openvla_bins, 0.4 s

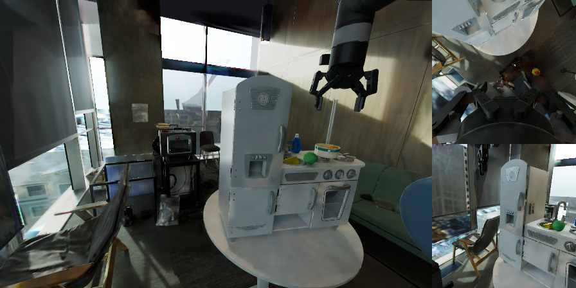R 337 -98 455, -3 97 22, 96 9 -28, 85. Camera 754, 3 -97 -23

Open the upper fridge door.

126 130 150 167 114 122 255
